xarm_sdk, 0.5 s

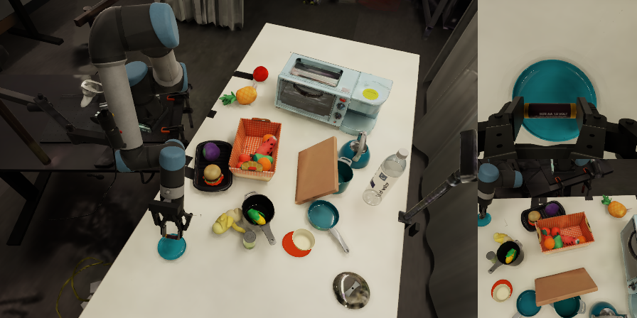R 404 -470 71, 10 -49 -87, -98 -20 0, 44. Camera 773 -769 1056, -23 55 -80, 92 38 0
arm.set_servo_cartesian([403.5, -469.5, 70.8, 179.7, -29.9, -78.1])
arm.set_gripper_position(443)

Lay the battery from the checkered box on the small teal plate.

arm.set_servo_cartesian([402.8, -474.6, 57.6, 179.7, -29.8, -78.3])
arm.set_gripper_position(42)
